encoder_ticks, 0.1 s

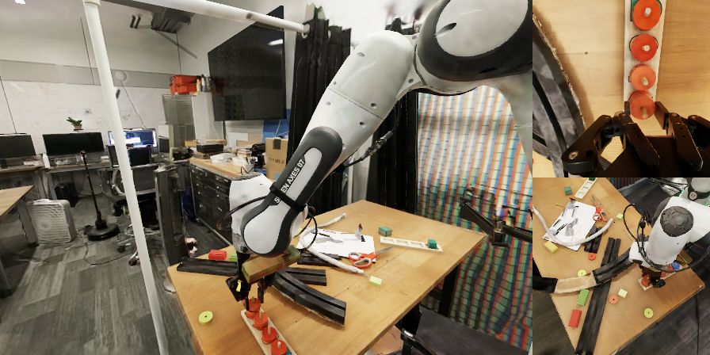R joints 3 21 11 -128 -8 149 33, 530 130 51, -1 0 -100, 22 97 0, 36. Camera 134 463 518, 69 -68 -24, -71 -71 -3
2080,2286,2169,589,1952,3745,2426,36

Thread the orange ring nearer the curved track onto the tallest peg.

2088,2297,2163,597,1949,3745,2438,0
